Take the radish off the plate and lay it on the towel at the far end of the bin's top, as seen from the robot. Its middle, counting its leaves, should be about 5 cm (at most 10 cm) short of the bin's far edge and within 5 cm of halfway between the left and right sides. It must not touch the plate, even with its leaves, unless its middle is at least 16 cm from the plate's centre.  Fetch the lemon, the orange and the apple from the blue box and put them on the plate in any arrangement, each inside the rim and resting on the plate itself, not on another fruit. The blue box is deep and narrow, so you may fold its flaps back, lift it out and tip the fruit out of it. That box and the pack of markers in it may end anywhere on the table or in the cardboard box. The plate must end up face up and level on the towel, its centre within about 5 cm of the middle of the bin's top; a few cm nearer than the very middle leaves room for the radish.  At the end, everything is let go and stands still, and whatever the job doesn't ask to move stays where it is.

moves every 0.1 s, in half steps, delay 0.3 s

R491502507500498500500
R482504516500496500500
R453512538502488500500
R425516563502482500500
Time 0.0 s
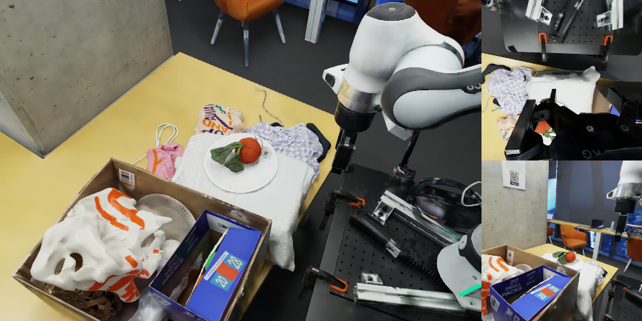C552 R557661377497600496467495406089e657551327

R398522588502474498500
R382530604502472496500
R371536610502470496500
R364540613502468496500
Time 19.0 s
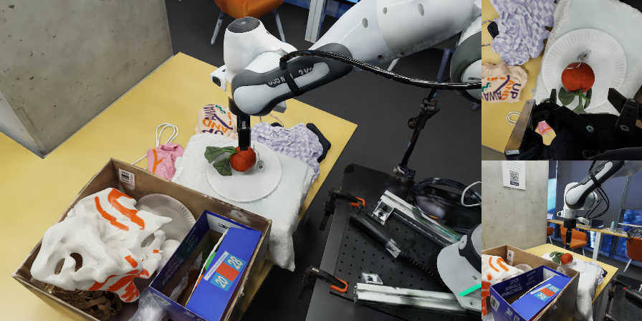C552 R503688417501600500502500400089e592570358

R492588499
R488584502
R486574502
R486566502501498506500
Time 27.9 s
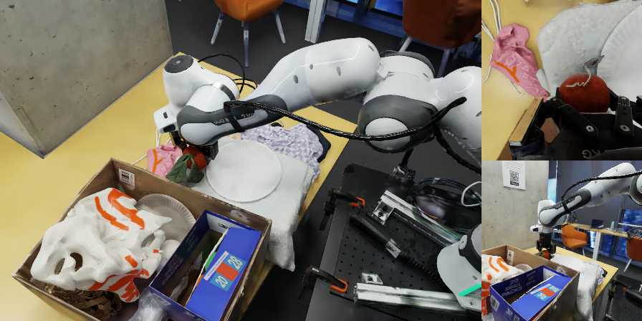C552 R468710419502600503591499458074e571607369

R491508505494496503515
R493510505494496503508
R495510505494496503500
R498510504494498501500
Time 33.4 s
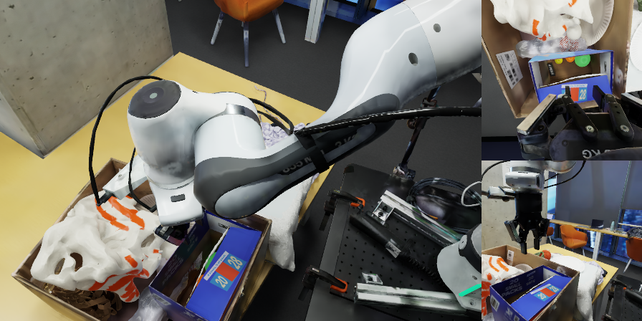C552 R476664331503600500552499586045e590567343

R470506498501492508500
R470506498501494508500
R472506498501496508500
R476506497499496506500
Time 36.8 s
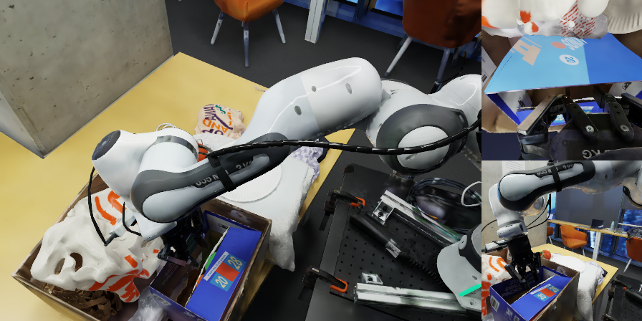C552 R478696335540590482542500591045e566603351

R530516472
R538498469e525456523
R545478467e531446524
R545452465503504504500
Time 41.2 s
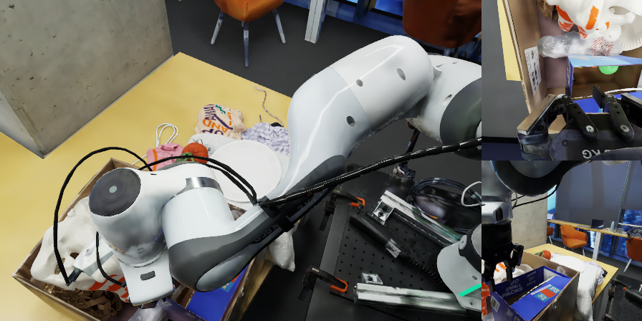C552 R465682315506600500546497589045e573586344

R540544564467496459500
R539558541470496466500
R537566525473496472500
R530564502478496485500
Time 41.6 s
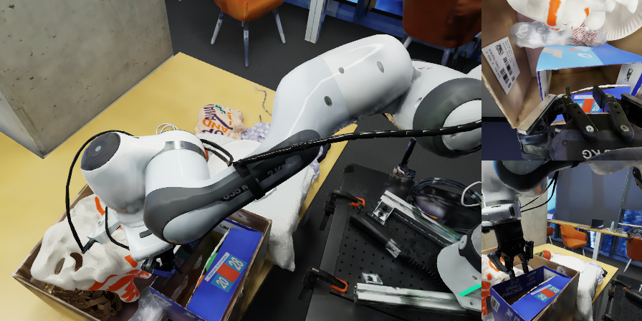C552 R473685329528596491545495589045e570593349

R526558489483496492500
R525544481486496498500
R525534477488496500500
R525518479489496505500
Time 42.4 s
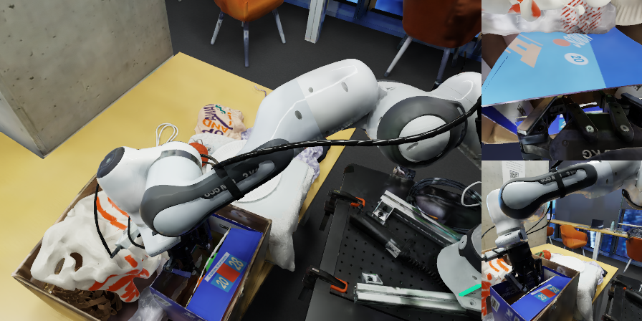C552 R481702331541590484544496590045e566603354

R515482494493498505500
R515480496496498503500
R515478496
R515466494
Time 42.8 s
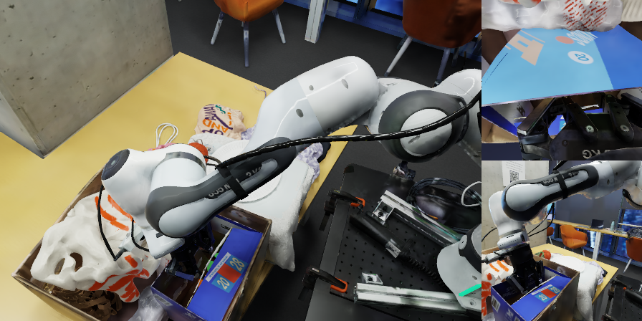C552 R482702330541589481544499590045e567603355

R515452494
R519432490501498508500
R526416485503498510500
R540404475509498523500
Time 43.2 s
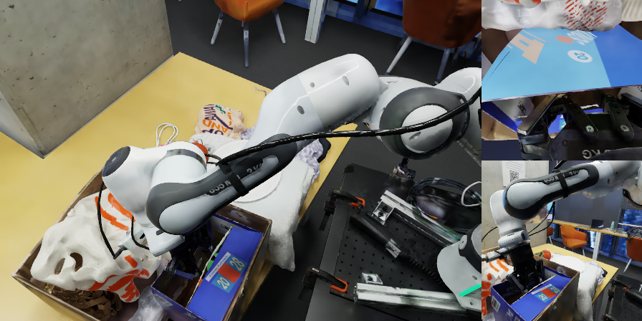C552 R482700330540590481544499590045e568601356

R549402464516498534500
R562414460521498541500
R576426461527498544500
R583448468527500544500
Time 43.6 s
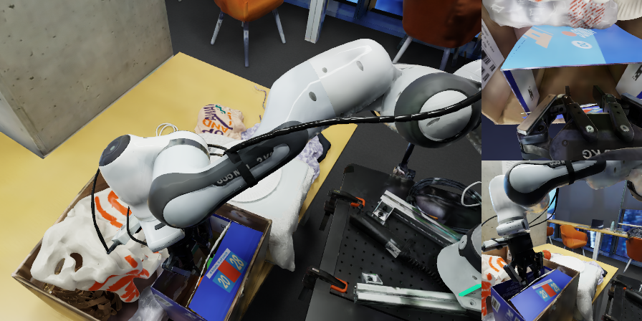C552 R480689326532593482544502590045e573591355

R586466473527500542500
R578482488524500533500
R569490499519500525500
R551496509512500516500
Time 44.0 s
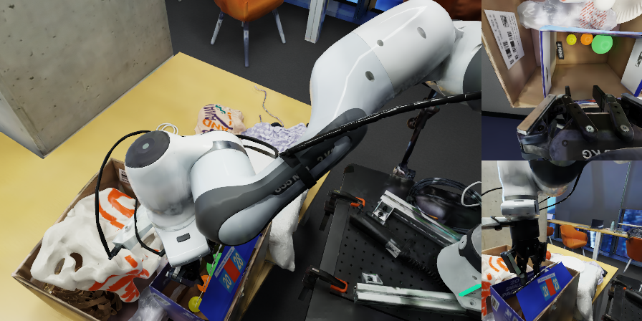C552 R484679317510599491543503590045e586574352

R537500513509500509500
R526502514505500507500
R521502511503502506500
R517502508
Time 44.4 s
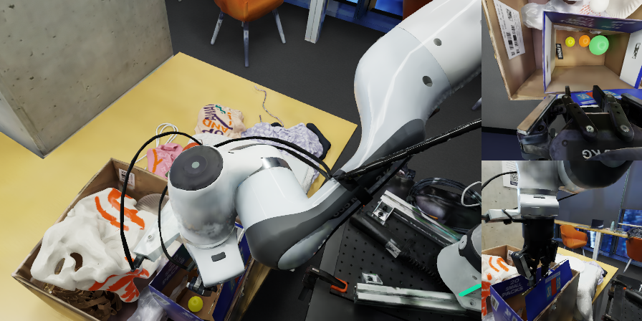C552 R490677315502600499543500590045e594565348

R517502508
R517500506
R516500504
R510500501
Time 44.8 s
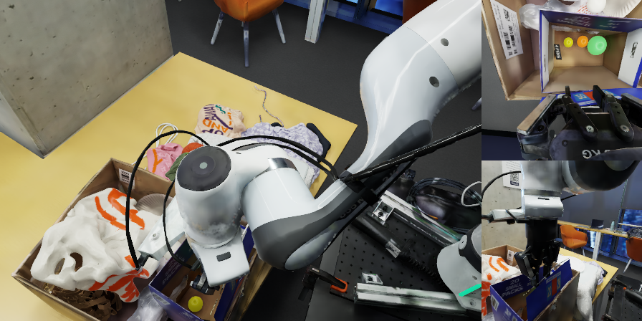C552 R491677316501600499544501590045e596564347

R504500499
hold
hold
R496502499
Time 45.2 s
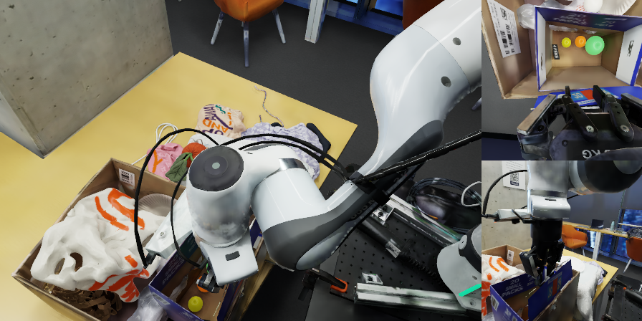C552 R493677317499600500544500590045e598562347

R496502499
R496502498
R496502498
R496502498
R496502498
R496502498
R487500494
R479500491
R452498482
R431496473498502498500
R406502466499504496500
R392512466499506494500
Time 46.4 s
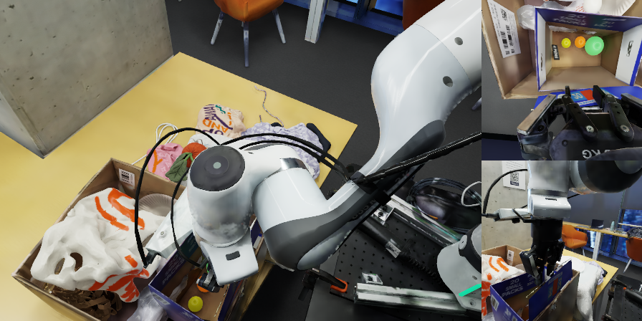C552 R491676317498600500544501590045e597563347

R383528471499504494500
R378544476501504492500
R395564484501502492500
R413576489501502492500
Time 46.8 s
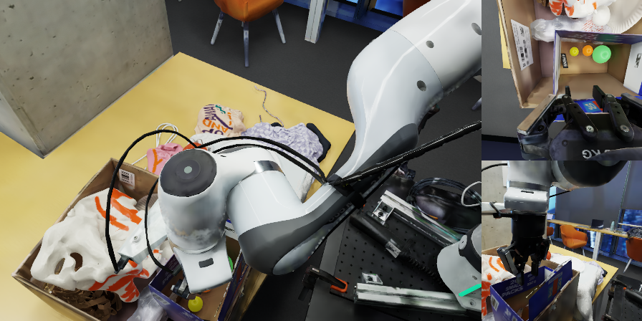C552 R478675312496600499545502589045e588570348

R442582493501502494500
R466578498503502494500
R482568500503502494500
R488558498
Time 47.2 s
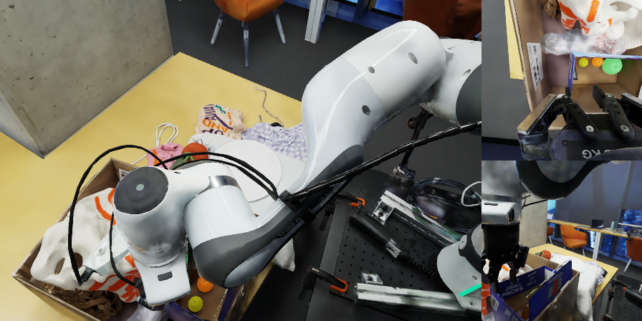C552 R465684310498600498546503589045e577582347

R488542498
R488532498
R488520498
R490512499
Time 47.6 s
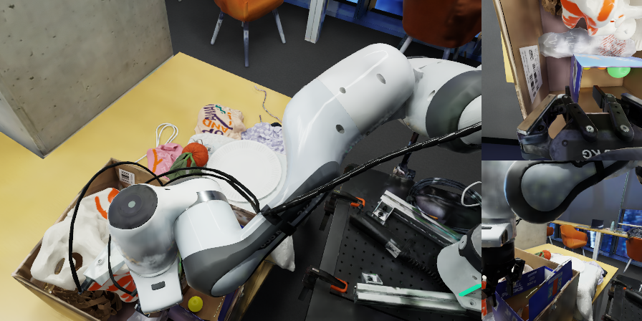C552 R464693310500600498546502589045e572588348

R490508499506498501460
R490506499506498501460
R490506499504500501460
R492506499504500501469
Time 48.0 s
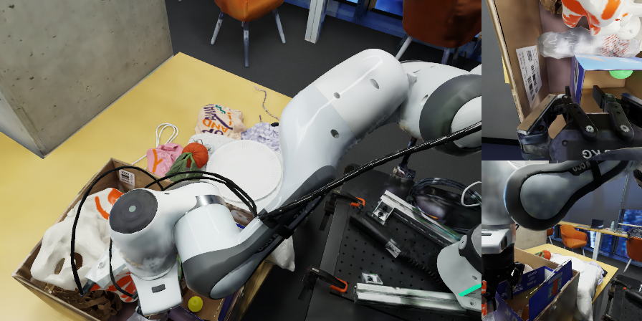C552 R464695310500600498546502589042e571590347

R494506499504500501479
R496506499502500500490
R498506500502500500491
R500504502500498500491
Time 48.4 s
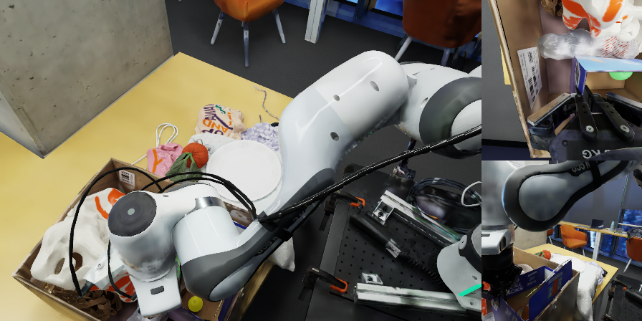C552 R463695310500600499546501589009e571590347

R500504502500498500491
R500504502
R500504502
R500504502
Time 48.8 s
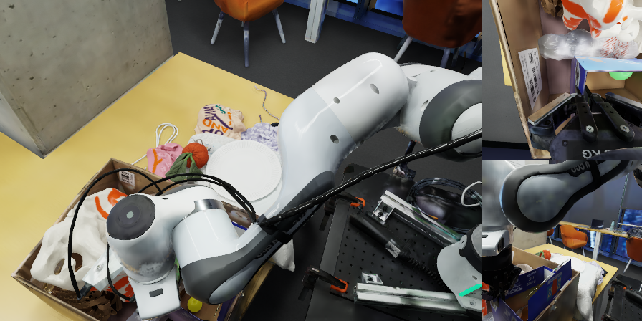C552 R463695310500600500547500588008e571590345

R500504502
R500504502
R500504502
R500504502
R500504502
R500504502
R500504502
R500504502
R500504502
R500504502
R500504502
R500504502
R500504502
R500504502
R502494500504498497491
R502482500509498495491
R504444499513498492491
R504408497517498490492
R505366495513500494493
R507334493509500495493
R511312495
R517300496502500500493
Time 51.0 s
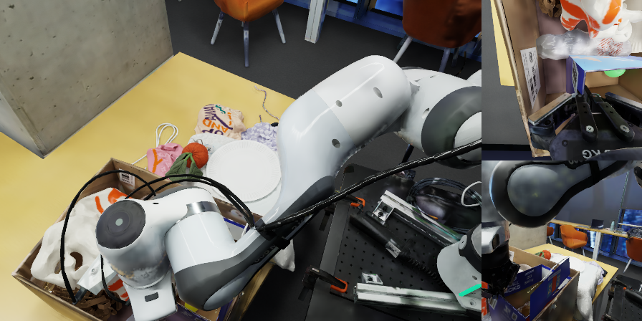C552 R462690310503600506545494589008e571589342

R518298498
R520302499498498504493
R525306497496498503493
R531312494494498503493
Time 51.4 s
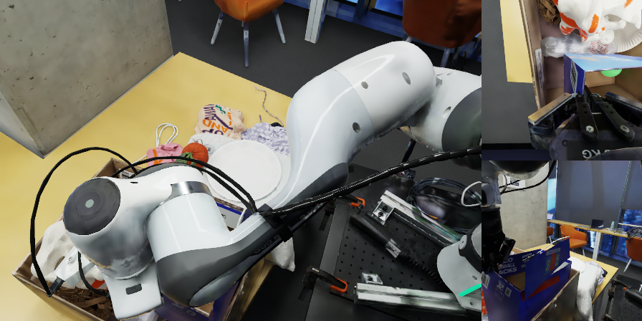C552 R461668309502600508546492588008e573585339

R535316492492498503493
R535316492491498505493
R535326492492498503493
R535334492492498503493
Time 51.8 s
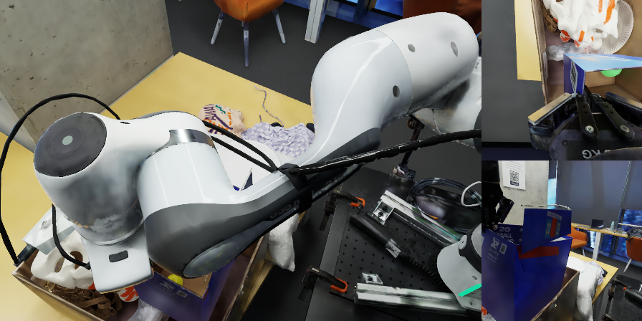C552 R460643309497600507546495589008e578579337

R534368490492498501493
R532398488492498501493
R530432488494496497493
R530456488495496495493
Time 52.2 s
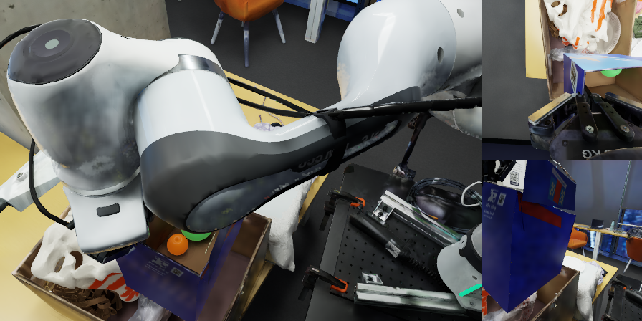C552 R461622310492600505547499588008e580576336

R528466487497496496493
R526472487497498496493
R526472489497498496493
R526472489497498496493
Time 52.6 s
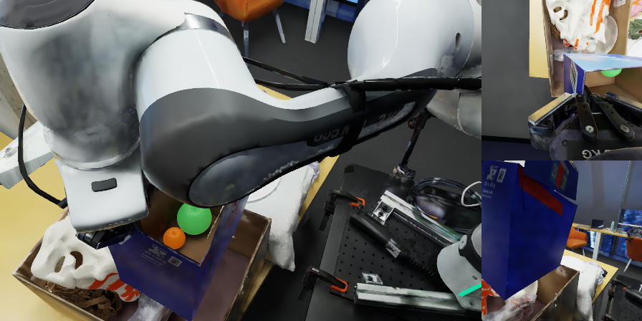C552 R462617309492600504546500589008e581575335

R521474491
R517480494
R512488498
R508494501
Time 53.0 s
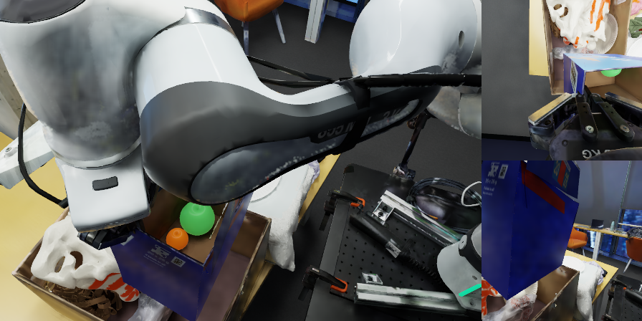C552 R464615308493600503546501589008e581575335

R503500504
R501502504
R501504504
R501504504
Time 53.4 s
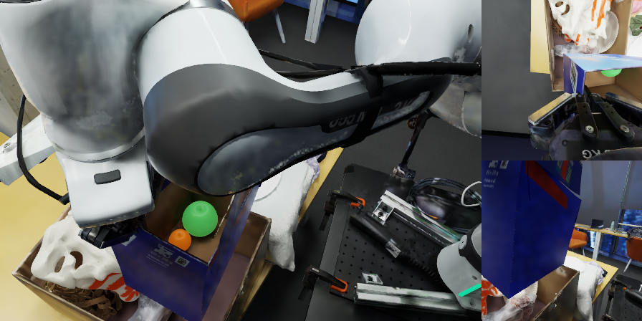C552 R465613307493600502545501589008e581575334

R501504504
R502504502
hold
hold
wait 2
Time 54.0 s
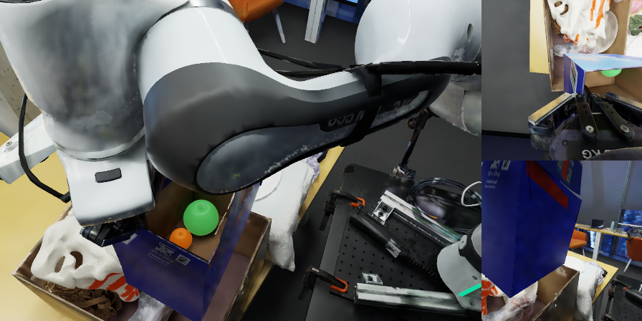C552 R465614308494600502546501589008e581575335

hold
hold
R496500499
R496500499
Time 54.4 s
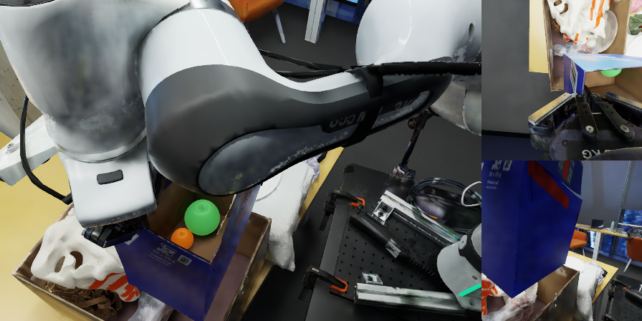C552 R466613308494600503545500589008e581574335

R496500499
R496500499
hold
hold
hold
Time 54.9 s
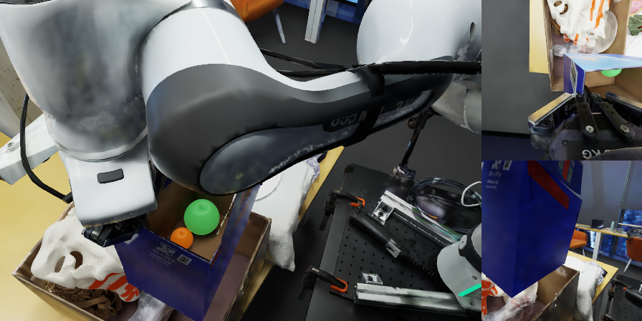C552 R465613308494600503545501589008e582574335

hold
R506496519496510501493
R513490540494518503493
R533478591489542505493
R551468634489560505493
R570464662489574505493
R580466676491580507493
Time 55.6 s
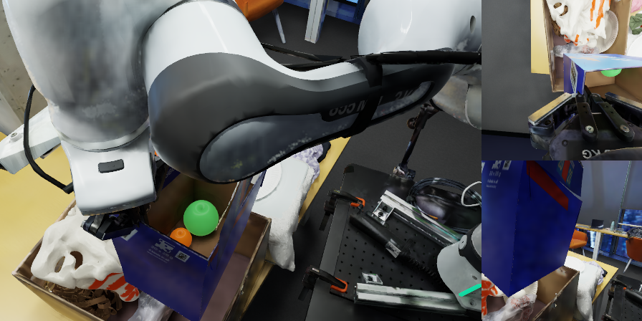C552 R465612312492600499551505586008e586571338

R582476674493584507493
R582484674495584507493
R578492674495586505493
R574494673497588506493
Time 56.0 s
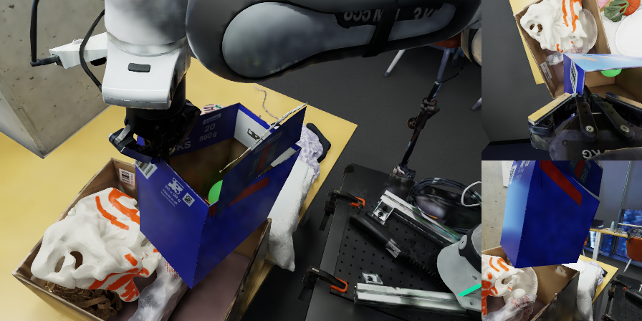C552 R473606339487599494578514561008e598562345

R569494670497590506493
R565494666497590506493
R564492658499590508493
R563492653499588508493
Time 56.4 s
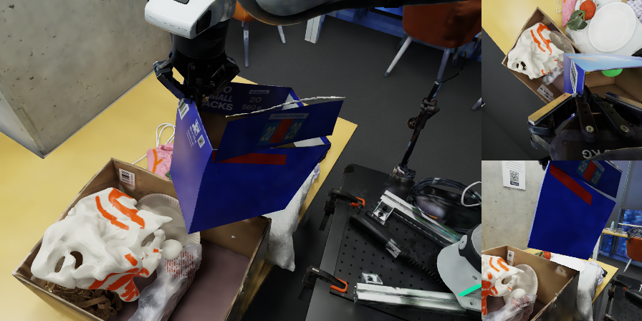C552 R483605367483599497596517522008e611556345

R567490648499588508493
R570488644501588508493
R574486641503588510492
R579486639507586511493
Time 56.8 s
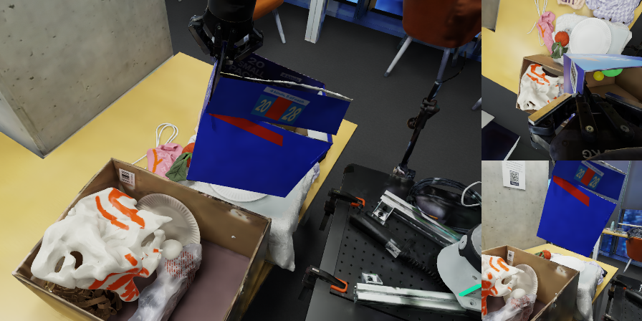C552 R494605394481598505596520478008e617554345

R589488637512586516493
R598490634518584516492
R603498622526582519493
R605504610532578520493
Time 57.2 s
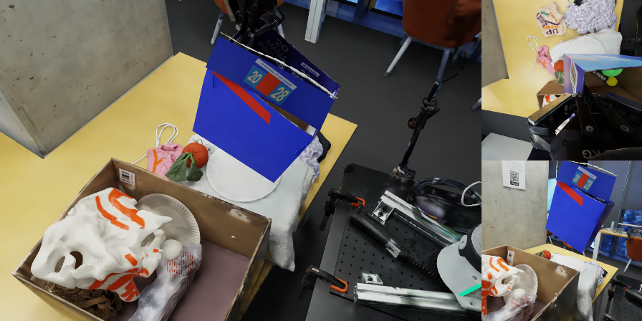C552 R506605417480597514576525440008e622552345

R599516592540576521493
R593524575546572522492
R580532555552568521493
R568536539554564519493
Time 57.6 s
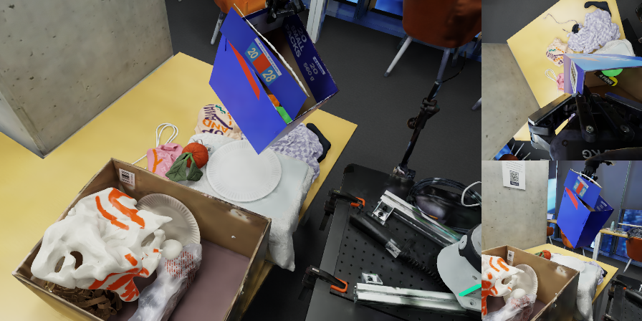C552 R521606437480592535543540419008e627551339

R546542518556560515493e511498463
R528544506559556514493e497500479
R502548488563552510493
R483550476565550509493
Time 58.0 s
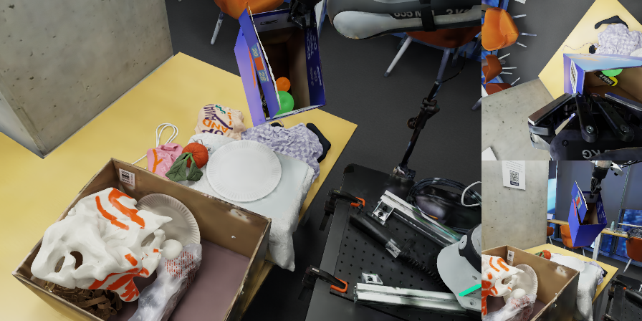C552 R533614447492578562511563423008e631550333

R466562469568548505493
R450568469568546503493
R431576475568540503493
R416582481564536502493
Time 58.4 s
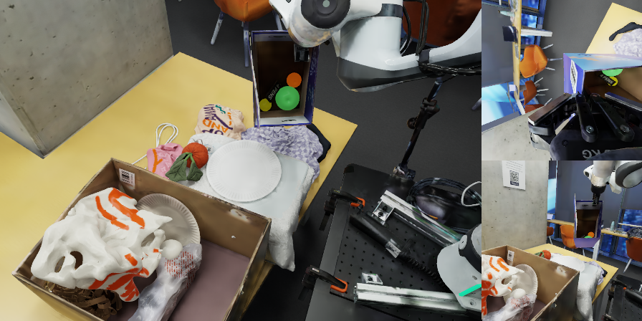C552 R537626442511556582494583444008e627551335

R407578488563528500493
R405578490559524498493
R413564485553518497493
R424546476551512495493
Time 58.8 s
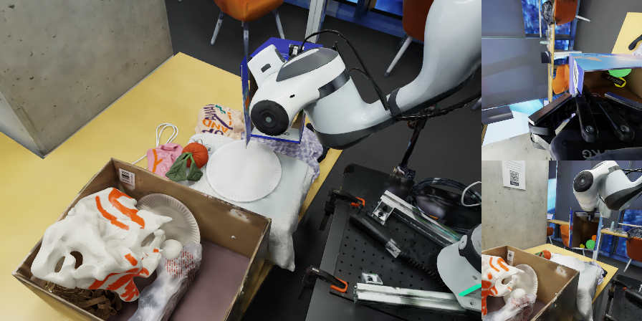C552 R534639435530526592490596475008e613557349

R434520465547508494493
R439498454545504496493
R445482455541502497493
R449474459536500499493
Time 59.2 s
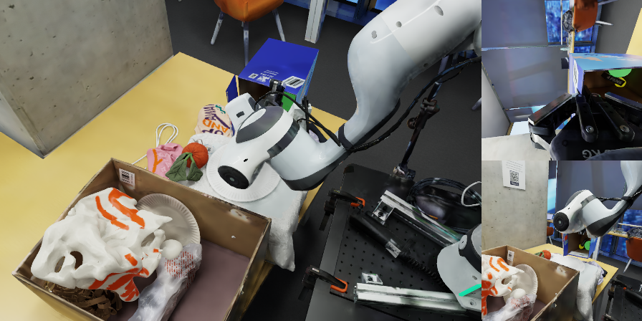C552 R527651431536506593495600496008e595571363

R457472470532500500493
R462472479528500502493
R468474486524500503493
R469474488524500503493
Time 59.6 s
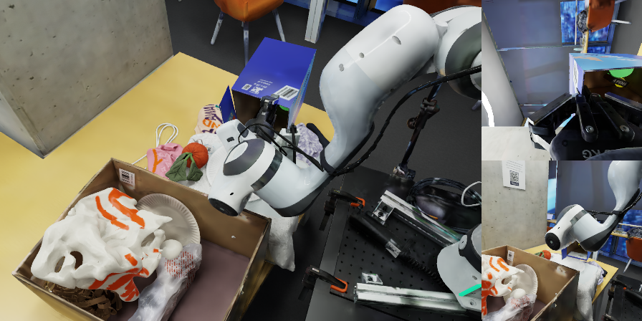C552 R524653425537493593500600507008e586578363

R469474488522500503493
R471472488522500503493
R471474488520500505493
R473474490518498504493
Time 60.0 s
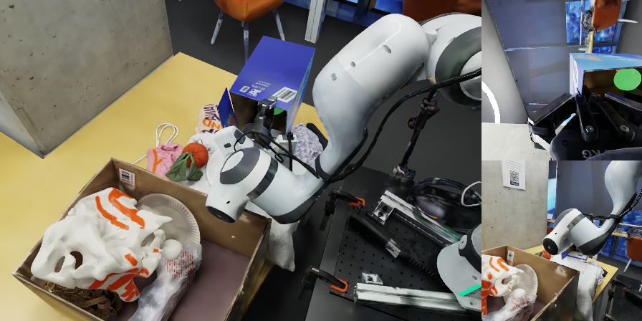C552 R523653424537490592501599511008e584580363

R473474490518498504493
R473474490518498504493
R473474490518498504493
R477480491514500504493
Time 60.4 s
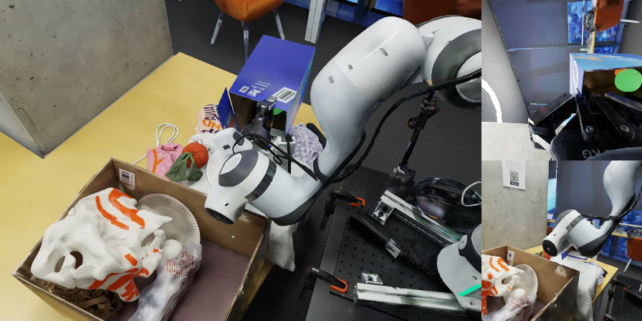C552 R523653424537489592501599512008e583581363

R485488494510500503493
R494496499
hold
R503500504
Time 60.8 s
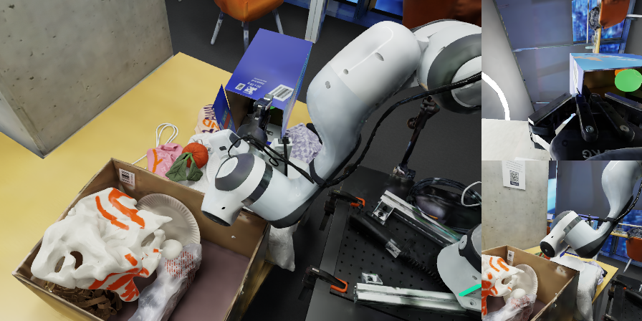C552 R519650422536483592499598518008e581582362

R504498502
hold
hold
hold
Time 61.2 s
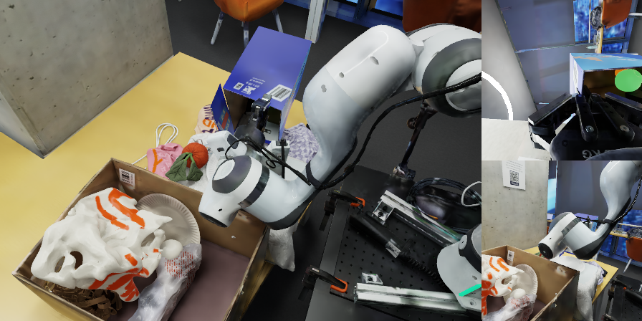C552 R519650423537482591499598520008e580584362

R504498497500500502493
R507498493502500502493
R512498485507498507493
R519500476511498511493
R527502465514498514493
R532504458518496516493
R529506465512498514493
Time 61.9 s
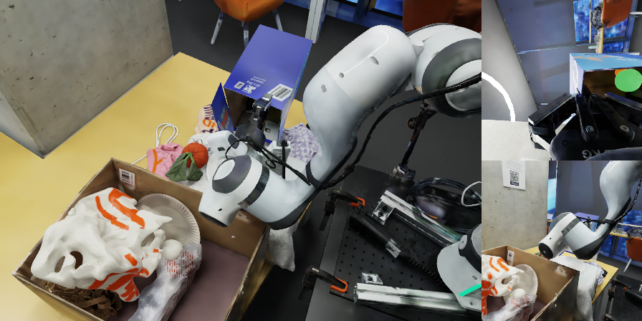C552 R520649422537481591496597523008e580584361

R523506475507500509493
R513504496496502501493
R505502511486504496493
R500502518483506494493
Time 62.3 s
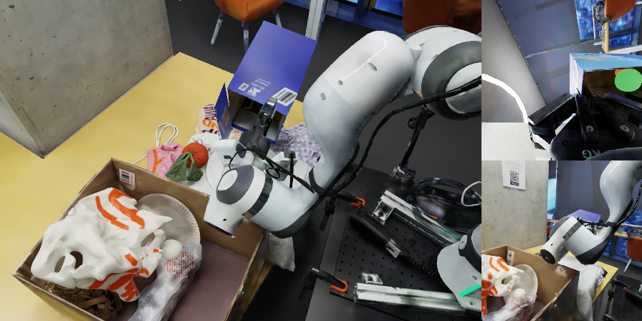C552 R522649418537476590489595530008e580584361

R497502526479506491493
R495502524479506491493
R495502520481504491493
R498502512485502494493
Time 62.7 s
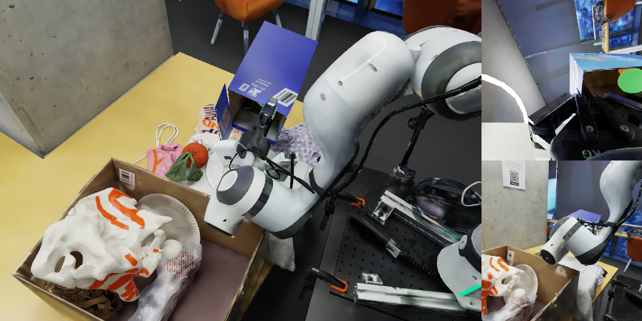C552 R522649419538477590490595528008e580584361

R499502506486500496493
R501502504486500496493
R501502504488500496493
R501502504488500496493
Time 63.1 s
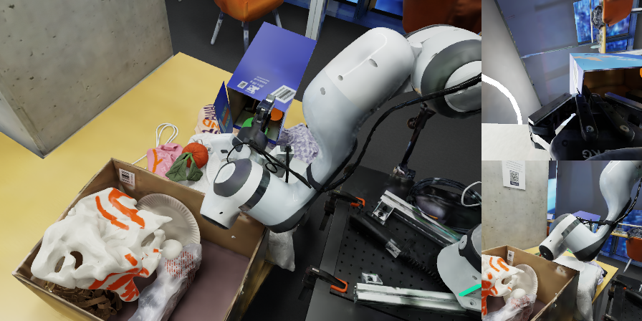C552 R521649421539479590493596525008e580584361

R504502502490500499493
R504502501492500499493
R506502499
R504502499
